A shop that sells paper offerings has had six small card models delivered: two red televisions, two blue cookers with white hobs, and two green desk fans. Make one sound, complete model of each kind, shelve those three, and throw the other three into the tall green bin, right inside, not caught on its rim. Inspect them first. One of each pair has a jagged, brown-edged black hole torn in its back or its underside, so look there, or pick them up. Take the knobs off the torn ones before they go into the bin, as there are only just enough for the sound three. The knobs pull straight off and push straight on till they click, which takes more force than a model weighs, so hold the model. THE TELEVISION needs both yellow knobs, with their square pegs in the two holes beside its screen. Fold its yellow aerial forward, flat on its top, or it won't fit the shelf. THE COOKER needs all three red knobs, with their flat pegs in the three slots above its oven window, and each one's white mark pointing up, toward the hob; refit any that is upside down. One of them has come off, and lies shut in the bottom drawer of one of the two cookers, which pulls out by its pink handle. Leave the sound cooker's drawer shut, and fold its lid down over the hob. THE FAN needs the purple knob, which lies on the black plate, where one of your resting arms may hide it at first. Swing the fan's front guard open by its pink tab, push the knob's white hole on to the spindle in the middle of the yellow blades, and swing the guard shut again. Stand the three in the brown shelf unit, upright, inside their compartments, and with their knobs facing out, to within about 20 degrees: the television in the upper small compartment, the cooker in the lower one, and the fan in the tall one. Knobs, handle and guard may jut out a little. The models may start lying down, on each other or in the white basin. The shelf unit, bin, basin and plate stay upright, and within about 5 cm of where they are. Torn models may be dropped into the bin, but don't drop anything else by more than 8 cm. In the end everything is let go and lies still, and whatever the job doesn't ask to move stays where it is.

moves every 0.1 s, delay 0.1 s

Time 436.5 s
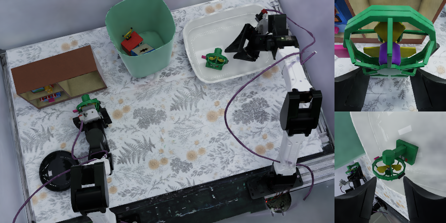C576 R568822385432567532566574485052 L434837334469525592595504531066

L504497502503503498490
L503498501502502499490
L502498500
hold
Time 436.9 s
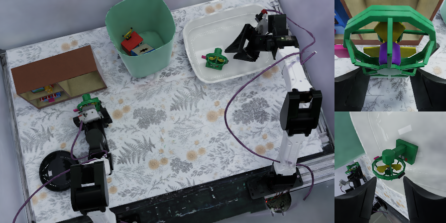C576 R568822384432567531566574485052 L434837335472523593596502529066

hold
L500502498
L500502498
L500502498
L500502498
L500502498
L500502498
L500502498
hold
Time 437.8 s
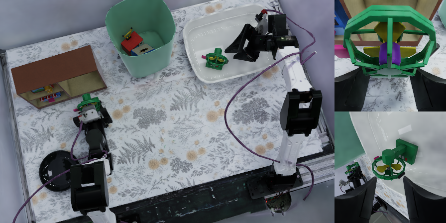C576 R568822384432567531566574485052 L435836335472522593596501529066

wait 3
L499500504
L498500507
L497501510501500500490
L497500510
L496500512
L495497514
L495495516
